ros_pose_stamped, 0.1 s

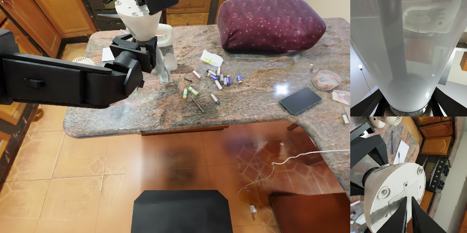R 618 105 349, 59 48 -65, 52 39 76, 6. L 626 111 250, 95 -32 4, 32 95 2, 58. Base. Camera 217 26 520, 49 1 -87, -1 -100 -1
right_pose: {position: {x: 0.6178, y: 0.1050, z: 0.3485}, orientation: {x: 0.401, y: 0.815, z: 0.380, w: 0.178}}
right_gripper: {position: 0.0060}
left_pose: {position: {x: 0.6258, y: 0.1113, z: 0.2496}, orientation: {x: 0.119, y: 0.682, z: -0.113, w: 0.713}}
left_gripper: {position: 0.0583}
base: {forward: 0.0000, left: 0.0000, turn_left: 0.000}

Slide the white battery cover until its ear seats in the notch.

right_pose: {position: {x: 0.6151, y: 0.1050, z: 0.3399}, orientation: {x: 0.400, y: 0.820, z: 0.370, w: 0.176}}
right_gripper: {position: 0.0058}
left_pose: {position: {x: 0.6265, y: 0.1097, z: 0.2536}, orientation: {x: 0.120, y: 0.676, z: -0.113, w: 0.718}}
left_gripper: {position: 0.0178}
